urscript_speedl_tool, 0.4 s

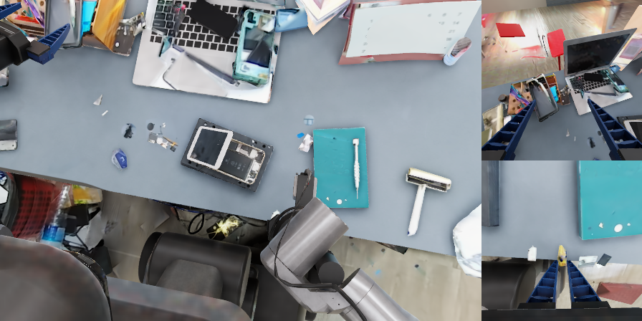R 15 858 -47, 0 100 3, 100 0 -9, 16. L -433 610 328, 34 61 71, 90 0 -43, 101. Camera 863, -13 98 12, 99 13 0

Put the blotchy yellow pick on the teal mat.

speedl(in_tool([-0.002, 0.001, 0.000, 0.00, 0.00, 0.00]), a=5) # right
rq_move(231) # right
speedl(in_tool([0.000, 0.000, 0.000, 0.00, 0.00, 0.00]), a=5) # left
rq_move(0) # left
